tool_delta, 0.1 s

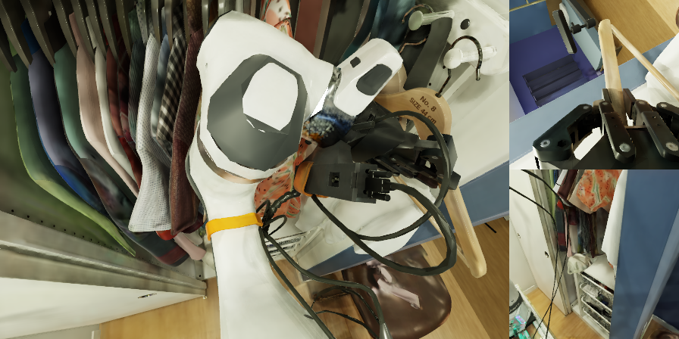R 258 292 146, 87 37 -31, -21 87 45, 22. Camera 1036, 0 88 48, 100 -1 0

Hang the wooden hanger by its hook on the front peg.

R499505506498498498478
